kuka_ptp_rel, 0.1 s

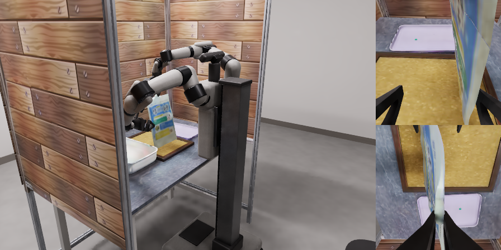R joints -102 25 -68 -111 28 74 -74, 397 43 338, 1 -1 -100, 100 5 1, 8. L joints -58 75 -86 -100 52 -34 -52, 389 137 177, 5 -94 -33, -100 -5 0, 80. Torso joints 579. Base. Camera -769 1193 739, 59 -73 -34, -78 -63 0

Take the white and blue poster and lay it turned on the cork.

R: GRIP(0.0)
L: PTP_REL {A1 0.00, A2 0.00, A3 0.00, A4 0.00, A5 -0.01, A6 0.15, A7 0.00}
L: GRIP(79.1)
